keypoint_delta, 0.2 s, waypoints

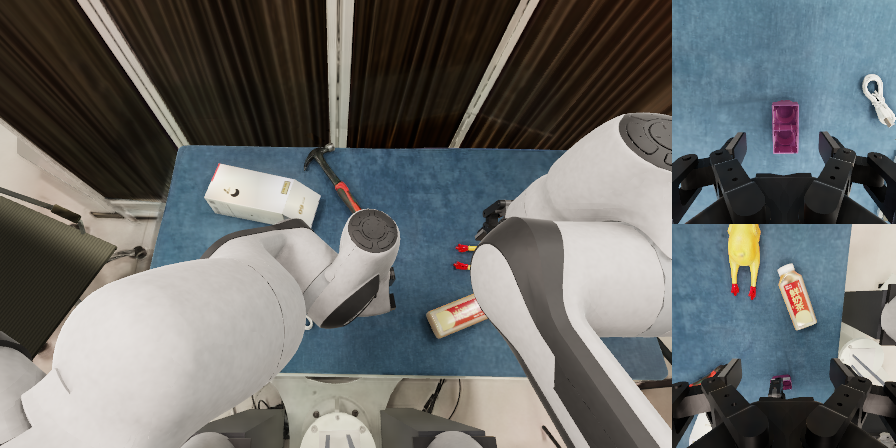R 248 548 172, -2 100 1, -1 1 -100, 85. L 58 775 188, 0 100 0, -99 0 -13, 70. Camera 856, 1 92 40, 100 -1 0

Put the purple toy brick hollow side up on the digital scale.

L499503500501500499501500501
